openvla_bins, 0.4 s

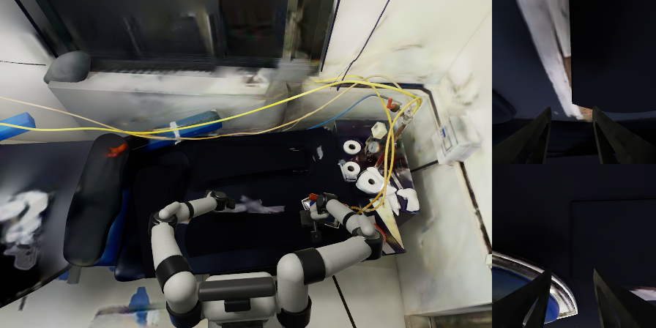R 294 277 1354, 3 53 85, -100 5 0, 45. L -181 210 1416, -31 46 83, -4 87 -50, 44. Camera 1386, -2 -51 -86

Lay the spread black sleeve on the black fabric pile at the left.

128 131 130 126 127 128 129 128 128 128 128 128 128 125
